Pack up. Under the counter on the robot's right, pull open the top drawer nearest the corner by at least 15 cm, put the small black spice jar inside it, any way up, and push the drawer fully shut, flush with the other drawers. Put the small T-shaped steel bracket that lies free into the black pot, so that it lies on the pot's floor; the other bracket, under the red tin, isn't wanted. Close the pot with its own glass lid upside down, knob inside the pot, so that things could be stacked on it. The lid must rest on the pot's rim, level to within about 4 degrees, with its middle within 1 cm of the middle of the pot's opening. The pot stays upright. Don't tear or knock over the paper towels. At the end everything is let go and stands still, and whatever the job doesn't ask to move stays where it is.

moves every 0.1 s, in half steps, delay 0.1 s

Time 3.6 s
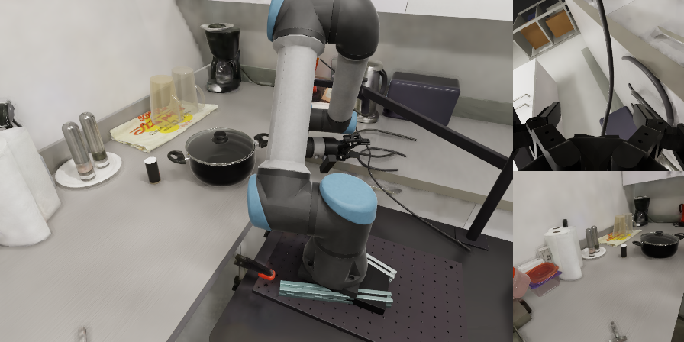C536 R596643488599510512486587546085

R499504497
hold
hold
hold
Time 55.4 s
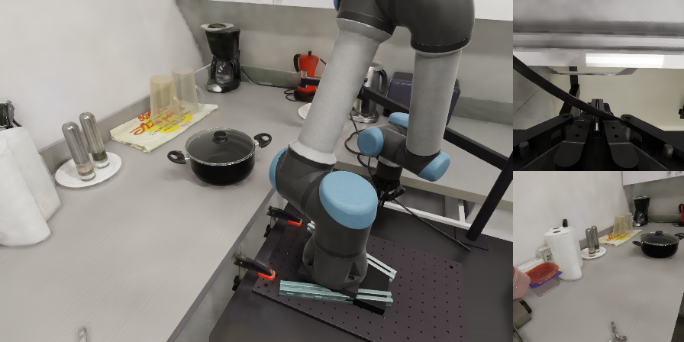C536 R600673443494599486590499457002

R494550498
R494552498
R494546498
R496548499
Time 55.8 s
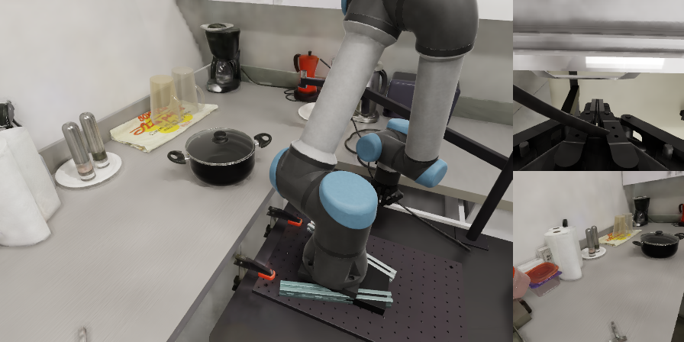C536 R600678443494599486590499457002

R496550500
R497554501501500503499
R497544501
R502536511507500498499
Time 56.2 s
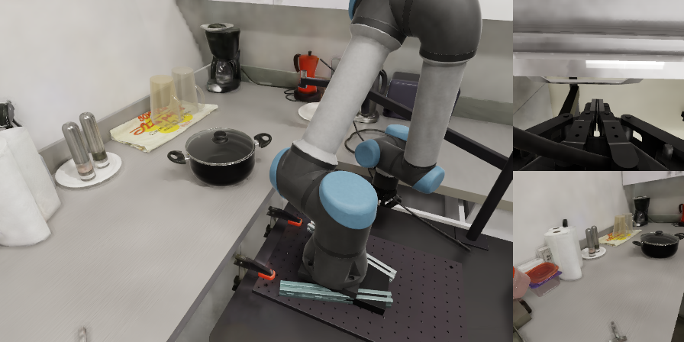C536 R600683443494599486590499457002

R509526522510500497499
R513520533515500495499
R510516529512500496499
R513514535515500495499
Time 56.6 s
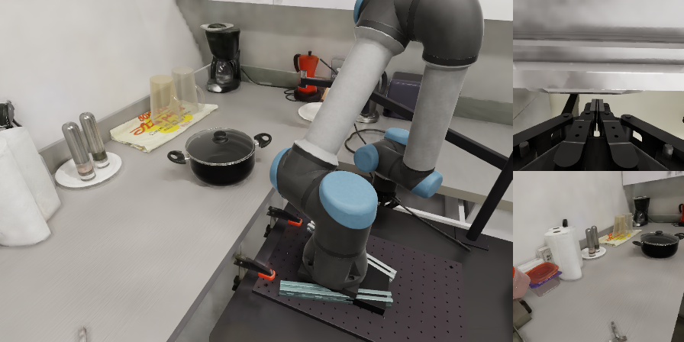C536 R601686446496599490590499457002

R515512535515500493499
R517512540518500492499
R513510535515500493499
R514510537517500494499
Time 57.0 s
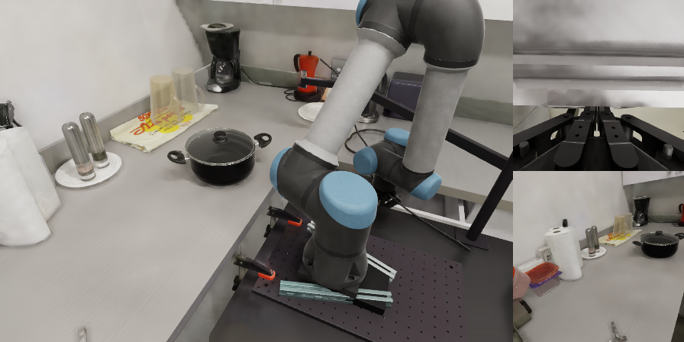C536 R603686450499600497590499456002

R514510537517500494499
R514512542520500492499
R513512535517498494499
R512512536517498494499
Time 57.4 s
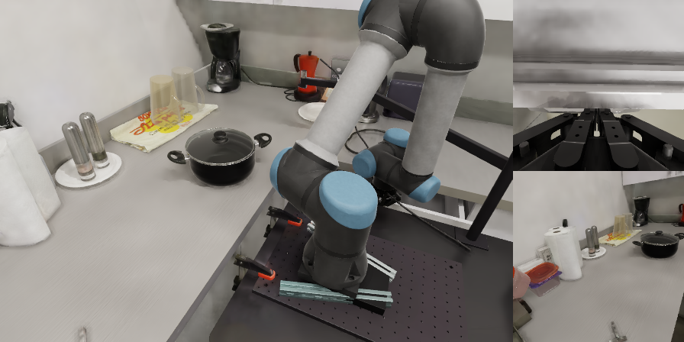C536 R605686455503600504590499456002

R512514536519500494499
R514514537519500494499
R510516531517500495499
R512516532517500495499
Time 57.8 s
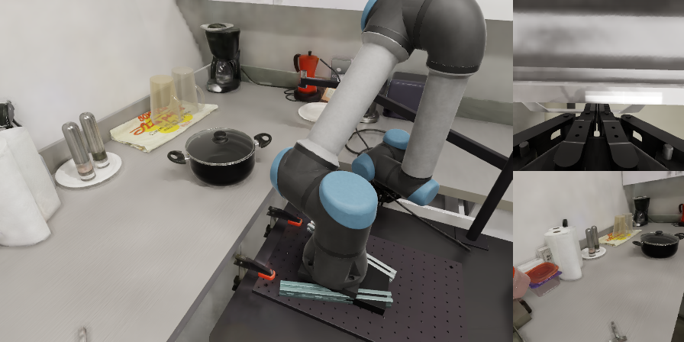C536 R608686460507599513590499457002

R511518534517500494499
R512518536519500494499
R510520529515500495499
R510520531517500495499
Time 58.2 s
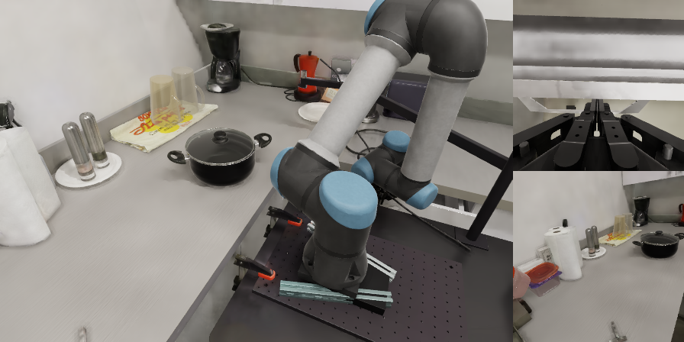C536 R610686464511597521590499457002

R512522532517500495499
R513522535517500494499
R509524529514500497499
R510524529514500497499
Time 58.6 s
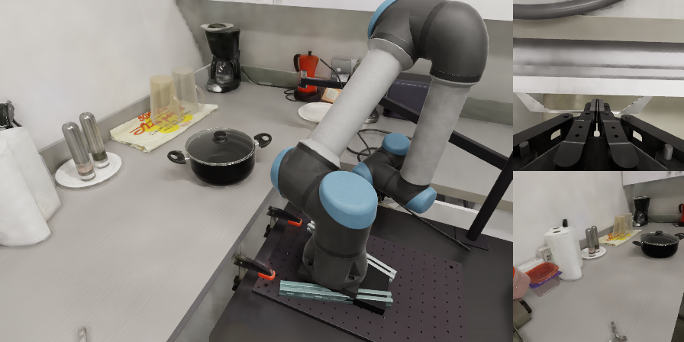C536 R612685469515595528590499457002

R510526531514500497499
R511526534517500495499
R509526529514500497499
R509526529514500497499
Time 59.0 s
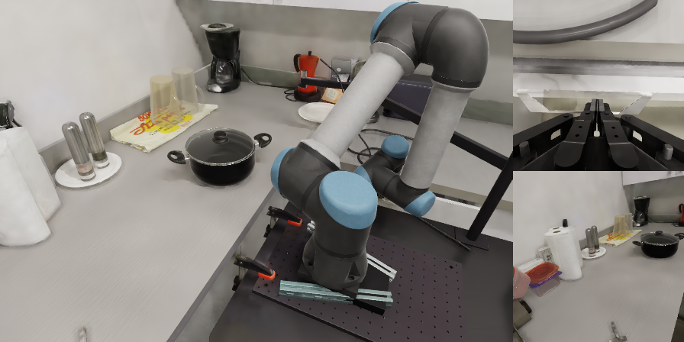C536 R615685474518592535590499457001

R510528529514502497499
R512528532514502497499
R507530526511502498499
R506530524509500499499
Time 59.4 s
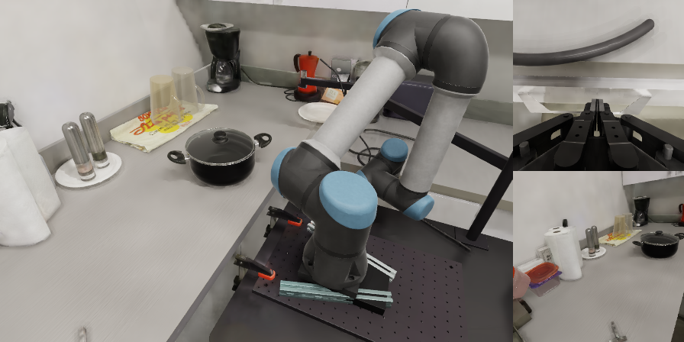C536 R617685478521588542590499457001

R505530521506500500499
R504530518
R503530516502500501499
R503530516
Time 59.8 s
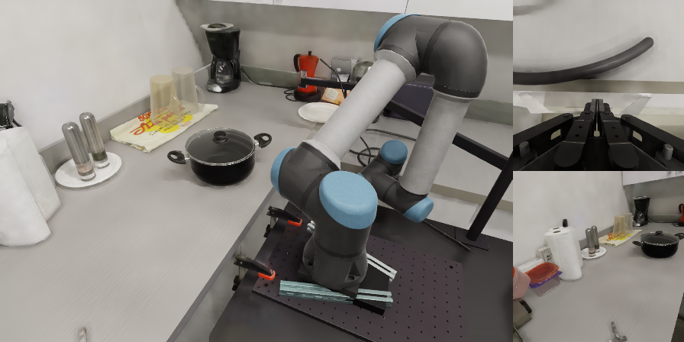C536 R618685482523586546590499457001

R501530515
R499532508
R497532503
R494532498
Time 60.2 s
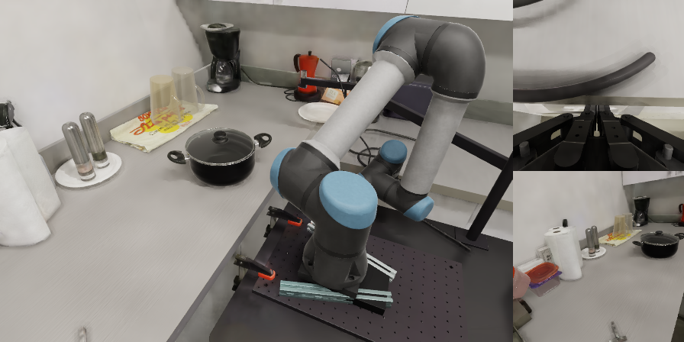C536 R620685485524585548590499457001

R491532495
R487524482496500505499
R483518472496500505499
R477512464496500505499
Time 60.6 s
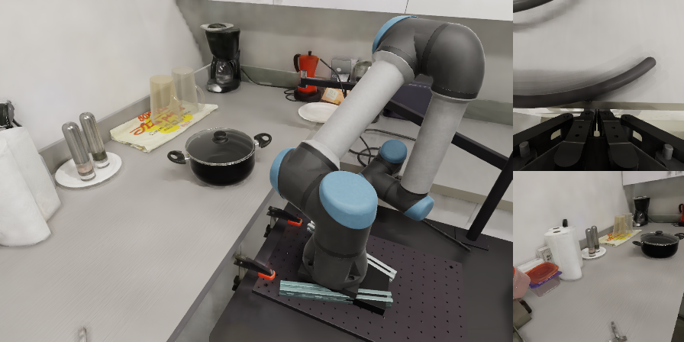C536 R620685485524584548590499457001

R478510466496500505499
R477504464496500505499
R477496464496500505499
R475488463494500504499
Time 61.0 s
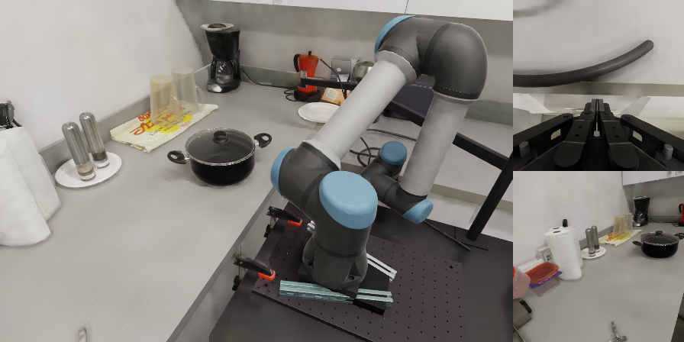C536 R618685481523585547590499457001

R481486472
R482478474494500504517
R483474477492500504517
R484468475490500505517
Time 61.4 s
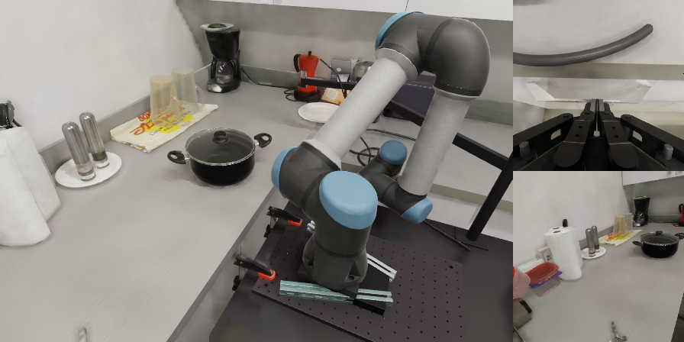C536 R615683478522587545590500457001

R484466475490498505517
R485466477490498505505
R485466477490498505518
R484464479489498507518
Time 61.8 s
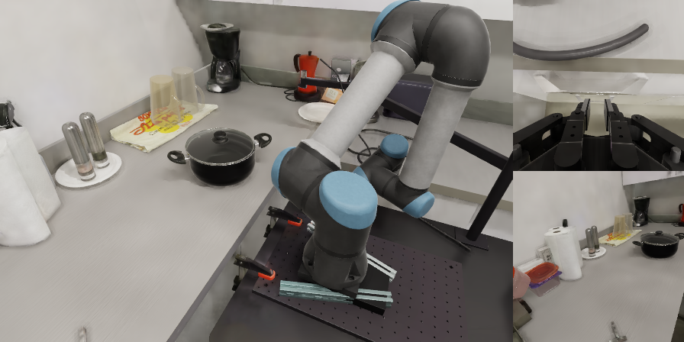C536 R613679475520589542590500457018

R484462479487498506518
R482460479487498506518
R484464479487498506500
R482462479487498506518
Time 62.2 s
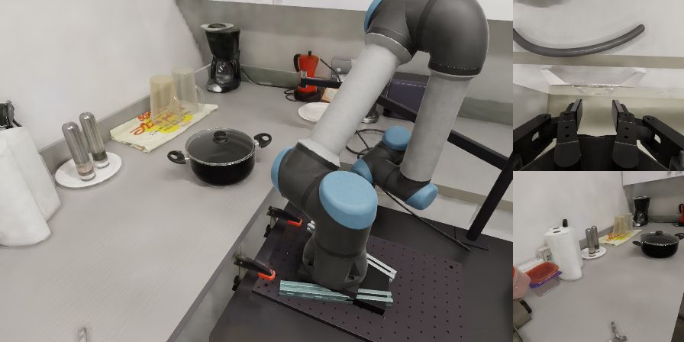C536 R612675472517591537591500458036

R482462480487498506518
R480462480487498506518
R480460480487498506517
R482464480487498506500
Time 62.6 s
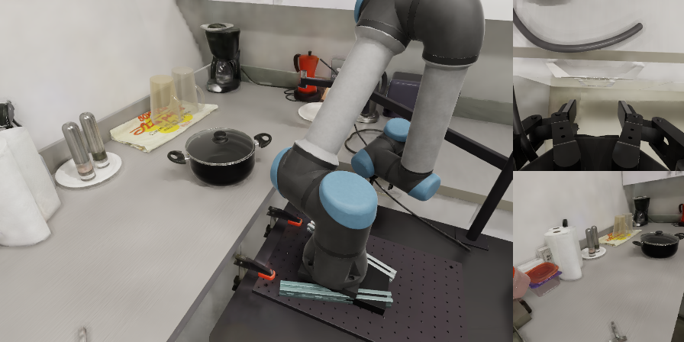C536 R610670470515593532591500458052

R482462480487498506516
R482462480487498506516
R480462480487496506516
R480460480487496506516
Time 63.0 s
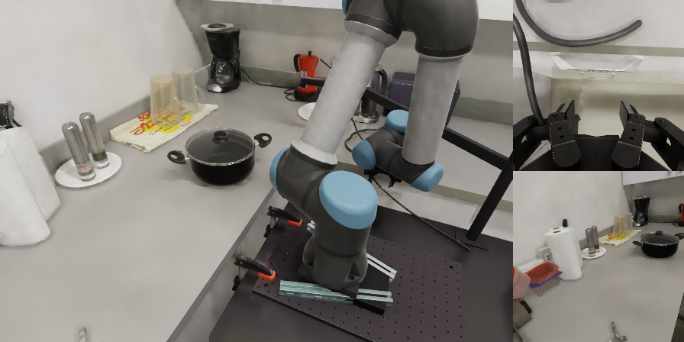C536 R608666467512595527591500459060

R485466484490498505500
R489476490492498504500
R494484493
R496492499
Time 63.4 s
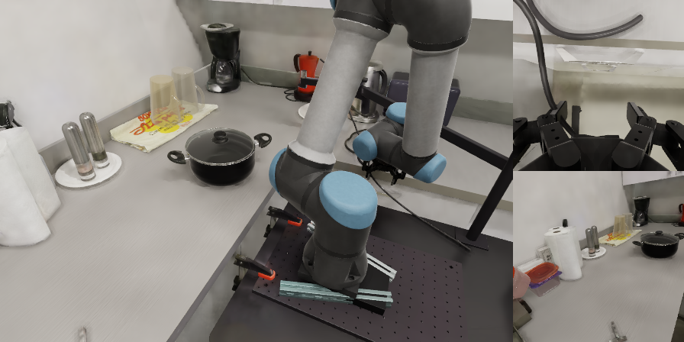C536 R606662465510597523591500459070

R499496502
hold
hold
hold
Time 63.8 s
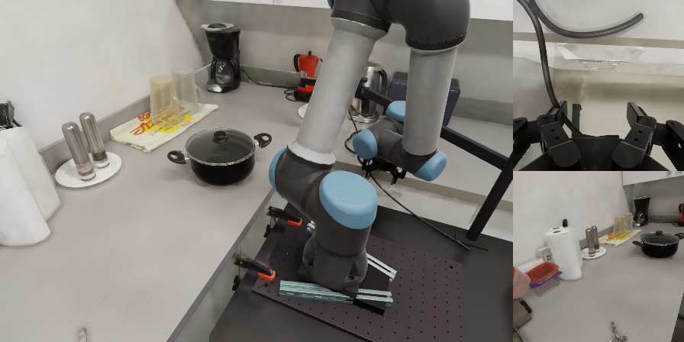C536 R605661464509597522591500459070

hold
hold
hold
hold
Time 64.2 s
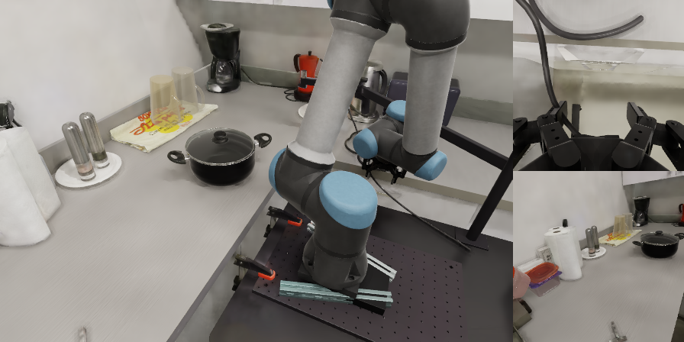C536 R605661465509597522592500460070

hold
R504512501501500498485
R507522505503502497485
R510532508505502498485
R508534507
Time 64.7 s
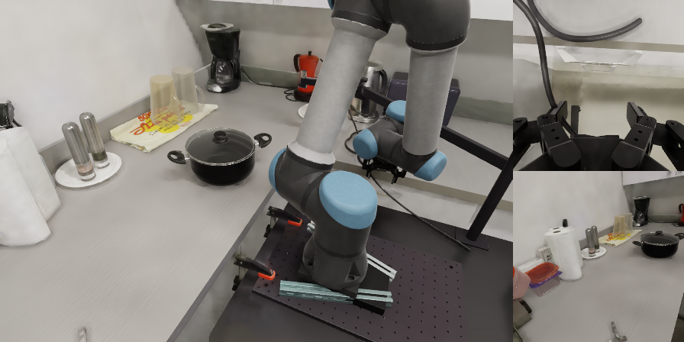C536 R606662465511597523592499460064

R508540507504502500483
R510546508504502500484
R512550509504502500484
R511544506504502500484
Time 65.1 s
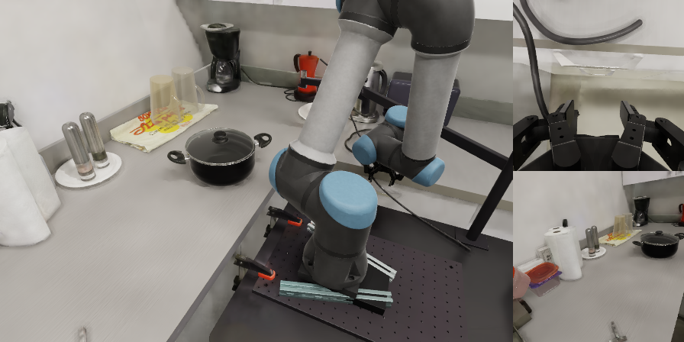C536 R608665467512596525591499460048

R511544506504504500482
R510546508504504500485
R512550509506504500485
R510544508504504500485
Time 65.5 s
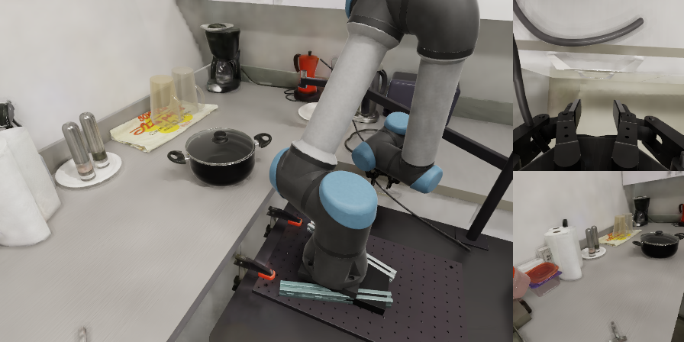C536 R609670468513595527591499459033

R511546506506502500483
R512546507504502500485
R512550509506502500485
R511544506504502500485
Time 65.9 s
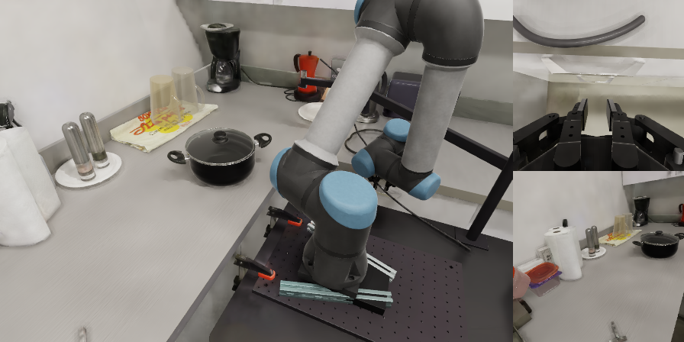C536 R611674469515594530591499458018

R508546507504502500489
R508548507504504500491
R508550507504504500491
R506544507504502500491
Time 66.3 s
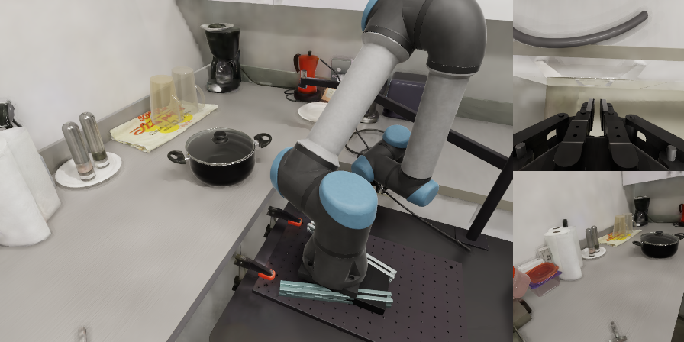C536 R612678471516594532591499458005

R506546507
R505548508506502500500
R505550508
R502544505
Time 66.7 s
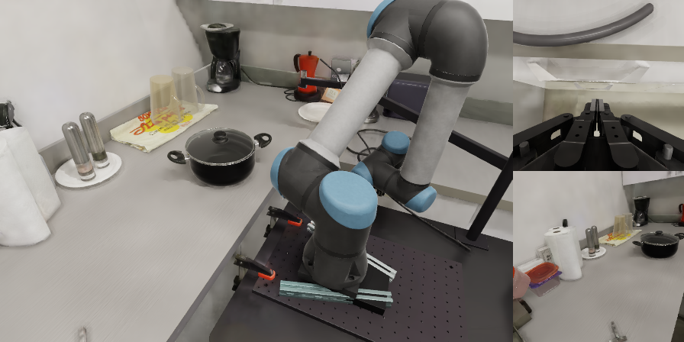C536 R613683472517593534590499457001

R505538510506502500499
R505532515509502499499
R506526513507500498499
R507520515509500499499
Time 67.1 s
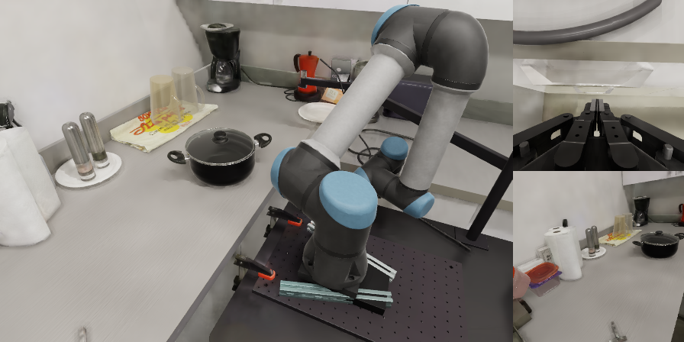C536 R614686474518591536590499457001

R506516517510500497499
R506514517510502497499
R506512517510502497499
R506512517507502498499
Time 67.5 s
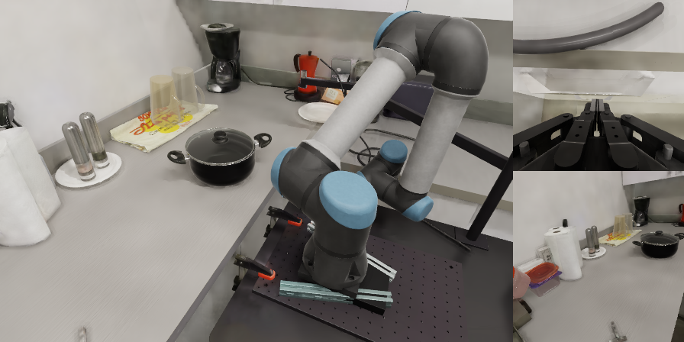C536 R616687477520589540590499457001

R505512517507500498499
R503512514507500498499
R503512514
R502512511
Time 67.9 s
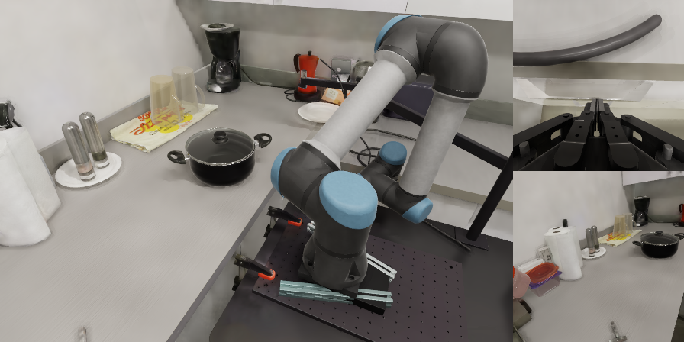C536 R617687479522588543590499457001

R502512511504500501499
R501512509
R499512508
R500512506502500501499
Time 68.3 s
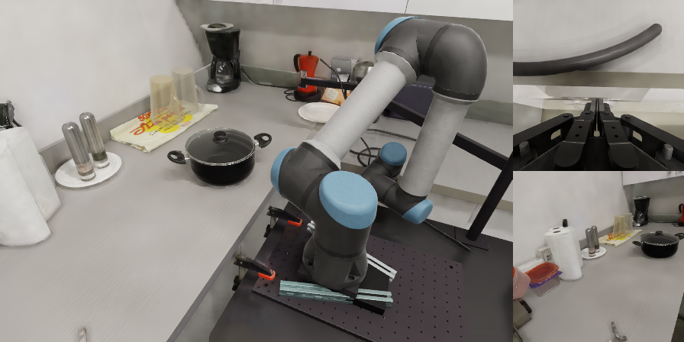C536 R618687481522587545590499457001

R498512506
R499512504
R499512504
R499512504
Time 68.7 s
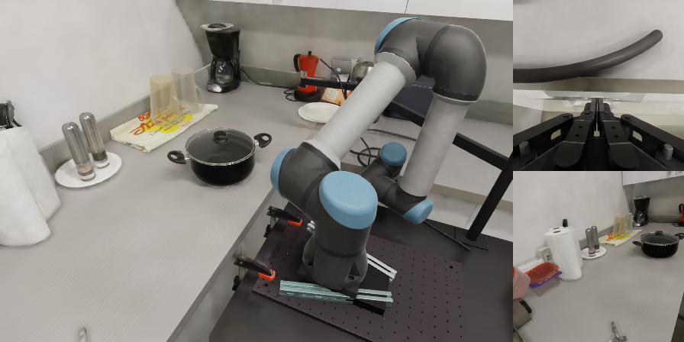C536 R618687482522586546590499457001

R499512504
R499512504501502503499
R497512503
R497512503
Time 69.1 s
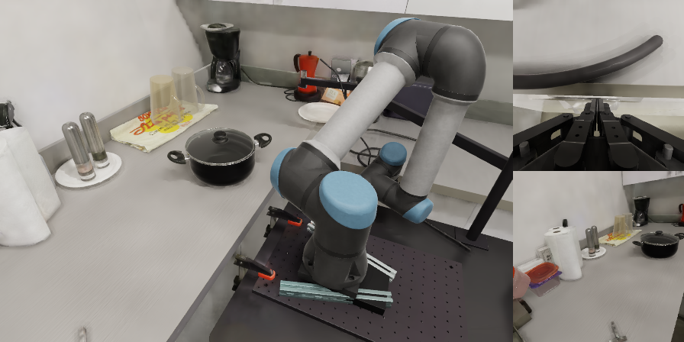C536 R619687483523586546590499457001

R497512503
R499512504
R499512504
R497512503
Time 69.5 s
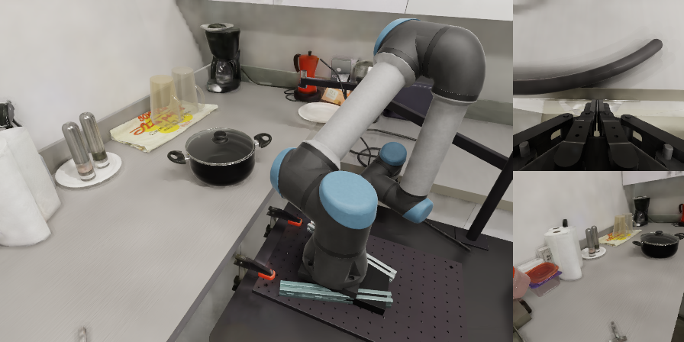C536 R619687484523586546590499457001

R496512500
R494512498
R500500500500500500499
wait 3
R499498497
R499498497
R498494495
R496492492
R495486490
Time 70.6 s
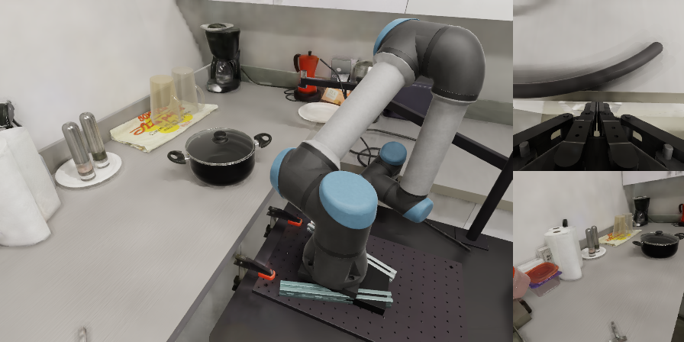C536 R619687484523586546590499457001

R495484485
R492476480
R490472475
R487468472
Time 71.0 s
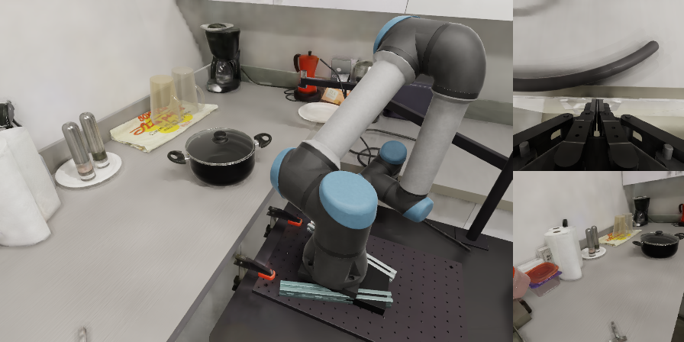C536 R618685482523586546590499457001

R490472475
R488470474497500501514
R486468474495500502510
R484466473492500504510
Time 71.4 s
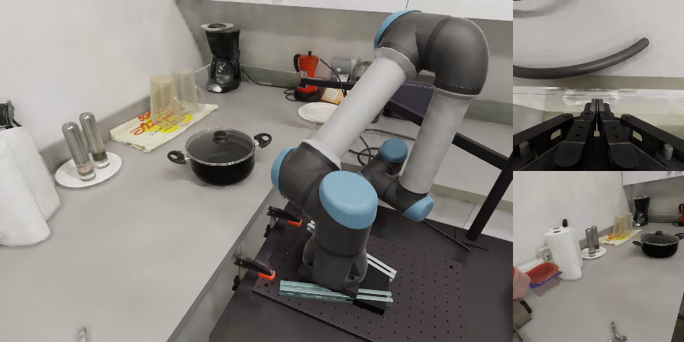C536 R617682480523586546590499457001

R483464470492500505510
R487472476492500504500
R486472475492500505520
R486470475490500505520
